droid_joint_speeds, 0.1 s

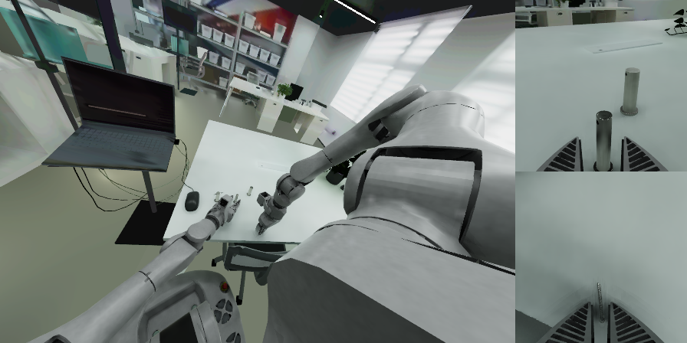R joints 98 -62 153 -128 124 -15 -23, 222 -392 15, 0 0 -100, -1 -100 0, 14. L joints 36 1 66 -74 -16 10 6, 432 -361 25, 50 -78 -36, -84 -54 1, 37. Base. Head -38 45. Camera 51 -15 659, 53 -59 -61, -53 -79 31

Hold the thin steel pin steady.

[0.00, 0.00, 0.00, 0.00, -0.02, 0.03, 0.00, 0.87, -0.01, -0.01, 0.01, 0.04, 0.02, -0.03, 0.00, 1.00, 0.000, 0.000, 0.00, 0.00, 0.00]
